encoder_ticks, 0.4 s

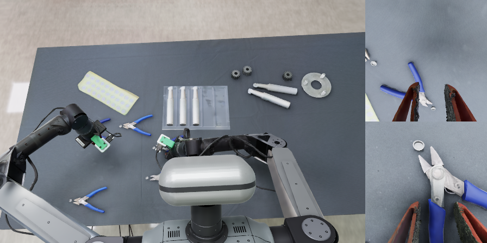R joints 8 171 -77 -53 -68 39, 386 93 16, 27 42 -86, 85 -53 1, 31. L joints -31 120 -72 9 82 87, 417 378 131, 0 0 -100, -68 73 0, 22. Camera 28 43 1165, 39 -1 -92, -7 -100 -2
2138,3997,1167,1440,1272,2487,31,1690,3415,1230,2148,2985,3041,22

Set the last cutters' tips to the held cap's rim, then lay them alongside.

2213,3888,1324,1501,1241,2525,32,1690,3415,1230,2148,2985,3041,23
